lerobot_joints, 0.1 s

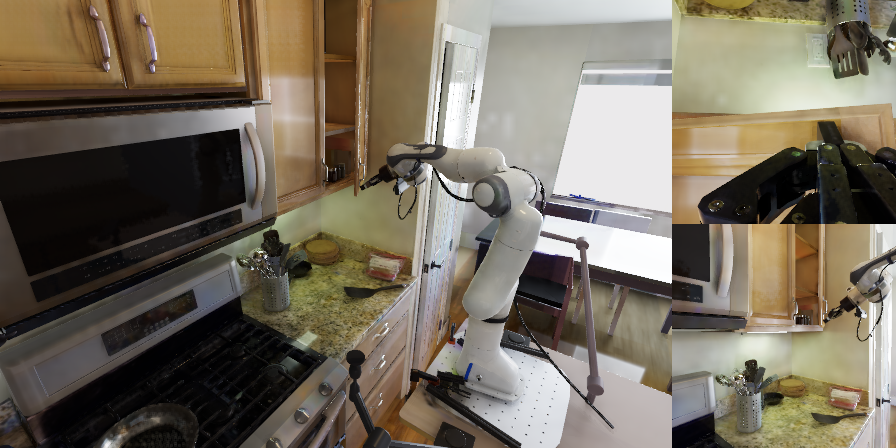R joints -6 -11 -16 -116 45 148 -60, 634 -209 532, 81 10 -57, -13 99 0, 0. Camera -195 1074 985, 56 -73 -38, -79 -61 0
{"j1.pos": -6.4, "j2.pos": -10.9, "j3.pos": -15.5, "j4.pos": -116.5, "j5.pos": 45.1, "j6.pos": 148.3, "j7.pos": -60.4, "grip.pos": 0}

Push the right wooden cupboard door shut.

{"j1.pos": -6.1, "j2.pos": -4.6, "j3.pos": -11.8, "j4.pos": -112.3, "j5.pos": 39.2, "j6.pos": 155.9, "j7.pos": -48.2, "grip.pos": 0}
